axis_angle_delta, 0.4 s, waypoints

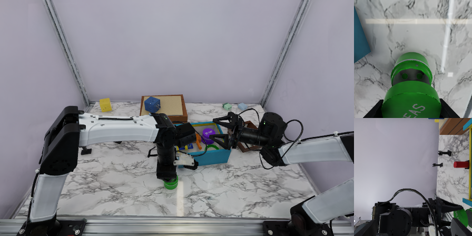R 278 -146 220, 29 96 -1, 0 -1 -100, 79. L 182 26 78, 2 -4 -100, -100 0 -2, 61. Camera -180 1 658, 76 -1 -64, 0 -100 1

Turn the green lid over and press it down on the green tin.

right position: 0.1 0.0 0.1; rotation: 0.61 0.46 -0.65 0.4; gripper: 8.0
left position: 0.1 -1.0 -0.3; rotation: -0.92 -0.03 -0.38 0.8; gripper: 5.0
